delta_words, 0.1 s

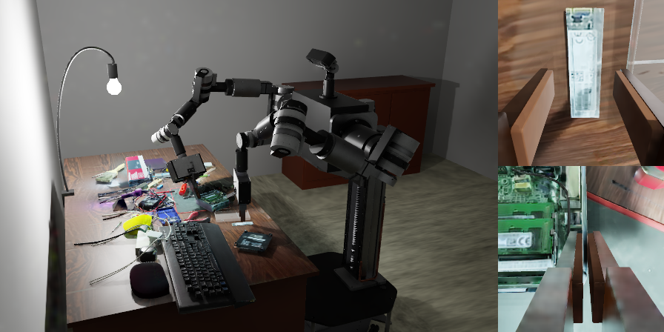R -206 780 1789, 38 82 -43, -75 0 -66, 3. L -25 789 1625, 0 100 1, -15 -1 99, 33. Camera 824, 0 34 94, 100 0 0

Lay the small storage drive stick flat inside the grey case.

R right 0 close 3 L down 5 tipaway 0
